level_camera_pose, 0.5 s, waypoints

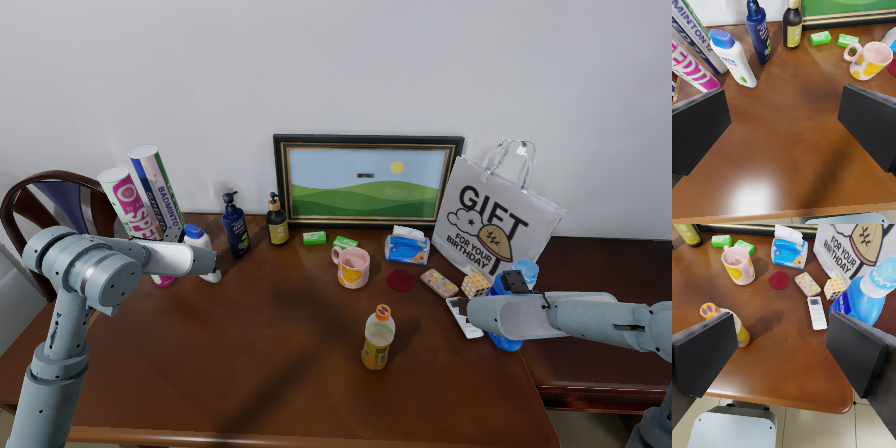R 266 466 338, -6 77 64, 100 0 9, 73. L -273 466 439, 5 75 66, 100 0 -9, 88. Base. Head 0 40. Camera 802, 1 64 77, 100 -1 0
R566616334494577564600500509073 L432617360505575566600500491088 B500500500 E500500

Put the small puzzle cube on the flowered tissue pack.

R566617334494577563600500509073 B524498500
